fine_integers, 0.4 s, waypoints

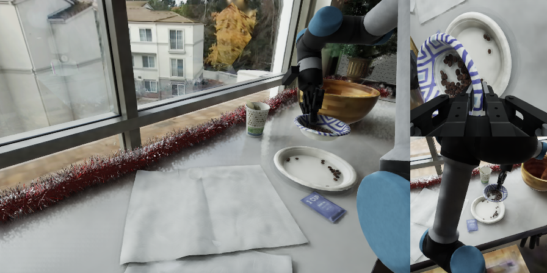R 412 -299 118, -43 44 -79, 56 -55 -62, 10. Camera 157 420 390, 64 -63 -45, -69 -72 3
41165,-29852,11754,-23083,-9647,3188,959

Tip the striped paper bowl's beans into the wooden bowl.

49311,-41934,19257,-19262,-17831,5778,948
